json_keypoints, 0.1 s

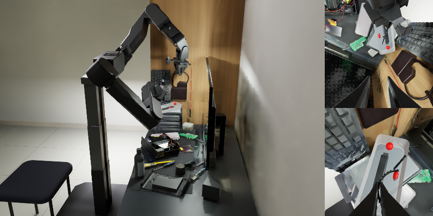R 284 221 228, 35 57 -74, 84 -54 -1, 4. L 387 212 424, -11 12 -99, -50 85 16, 29. Camera 477 -1704 884, -10 93 -34, 99 10 0
{"right": {"points": [241.3, 153.1, 317.6, 273.8, 227.8, 228.6, 294.1, 214.8, 228.4]}, "left": {"points": [400.3, 197.8, 542.2, 374.5, 232.5, 427.7, 398.6, 191.1, 420.0]}}

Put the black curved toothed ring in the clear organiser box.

{"right": {"points": [244.1, 154.3, 291.4, 277.8, 226.2, 200.9, 294.6, 215.3, 200.7]}, "left": {"points": [400.3, 197.8, 542.2, 374.4, 232.6, 427.7, 398.7, 191.1, 419.9]}}
